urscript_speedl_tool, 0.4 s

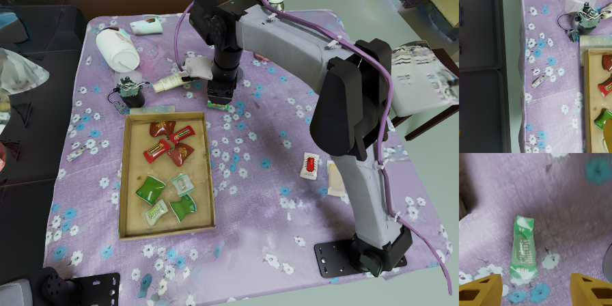R -1 496 414, -11 98 15, 7 -15 99, 41. L -364 240 201, -5 87 49, 99 0 11, 93. Camera 559, 5 90 42, 100 -5 0

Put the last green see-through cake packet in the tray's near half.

speedl(in_tool([0.000, -0.002, 0.000, 0.00, 0.00, 0.00]), a=5) # right
rq_move(140) # right
speedl(in_tool([0.000, 0.000, 0.000, 0.00, 0.00, 0.00]), a=5) # left
rq_move(0) # left
